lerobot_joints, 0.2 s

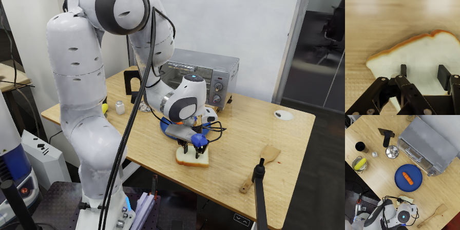R joints -45 1 2 -161 0 164 -19, 274 -263 23, 1 -1 -100, 44 90 -1, 51. Camera -505 -272 736, 82 9 -56, 11 -99 0
{"j1.pos": -45.2, "j2.pos": 0.6, "j3.pos": 1.5, "j4.pos": -160.7, "j5.pos": 0.3, "j6.pos": 163.6, "j7.pos": -18.9, "grip.pos": 57}

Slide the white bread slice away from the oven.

{"j1.pos": -42.4, "j2.pos": -3.2, "j3.pos": 4.3, "j4.pos": -166.2, "j5.pos": -3.0, "j6.pos": 159.6, "j7.pos": -14.5, "grip.pos": 57}
